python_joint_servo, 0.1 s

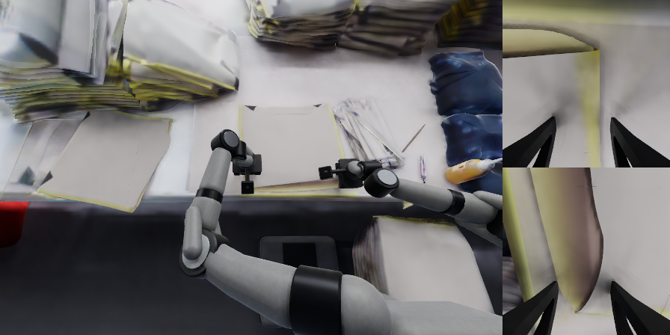R joints -42 33 -69 -116 -34 68 -77, 386 -45 17, -1 0 -100, 100 4 -1, 49. L joints -32 56 -28 -89 -64 -75 -53, 416 312 18, 0 0 -100, -4 100 0, 50. Camera 162 297 754, 35 0 -94, 1 -100 0
right.servo_j([-0.730, 0.574, -1.200, -2.020, -0.589, 1.194, -1.346])
right.gripper.move(0.049)
left.servo_j([-0.550, 0.970, -0.493, -1.554, -1.117, -1.315, -0.928])
left.gripper.move(0.050)

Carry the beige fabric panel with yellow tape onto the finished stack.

right.servo_j([-0.728, 0.576, -1.205, -2.024, -0.592, 1.192, -1.342])
right.gripper.move(0.047)
left.gripper.move(0.047)
